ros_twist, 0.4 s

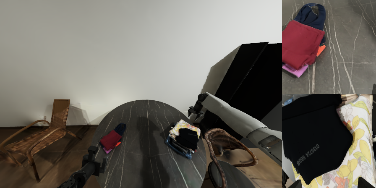R 677 -406 329, -14 22 -97, 83 56 0, 52. L 397 313 287, 83 -14 -54, -17 -99 0, 89. Base. Camera 152 65 870, 87 0 -49, 0 -100 0

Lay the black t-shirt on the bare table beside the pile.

right_twist: {linear: {x: 0.000, y: 0.000, z: 0.000}, angular: {x: 0.00, y: 0.00, z: 0.00}}
right_gripper: {position: 0.052}
left_twist: {linear: {x: 0.000, y: 0.000, z: 0.000}, angular: {x: 0.00, y: 0.00, z: 0.00}}
left_gripper: {position: 0.089}
cmd_vel: {linear: {x: 0.050, y: 0.000}, angular: {z: 0.000}}
